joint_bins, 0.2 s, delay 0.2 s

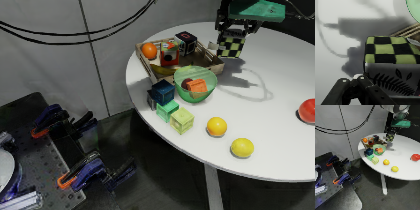R joints -19 49 15 -77 2 134 -51, 779 -77 186, 18 18 -97, -64 77 2, 68. Camera 158 -384 511, 47 52 -71, 74 -67 1

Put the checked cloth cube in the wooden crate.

135 126 128 124 127 133 135 82
